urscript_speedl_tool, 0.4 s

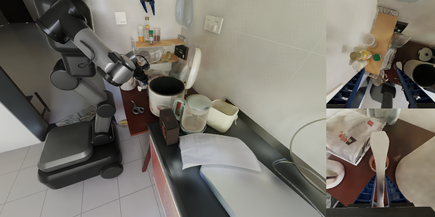R -122 551 919, 35 84 42, 78 -2 -62, 24. L -98 104 1221, 23 93 29, 64 8 -76, 89. Camera 695, 1 66 75, 100 -2 0

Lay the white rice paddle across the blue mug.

speedl(in_tool([-0.009, -0.007, 0.022, 0.02, 0.03, 0.02]), a=5) # right
rq_move(255) # right
speedl(in_tool([0.000, 0.000, 0.000, 0.00, 0.00, 0.00]), a=5) # left
rq_move(29) # left
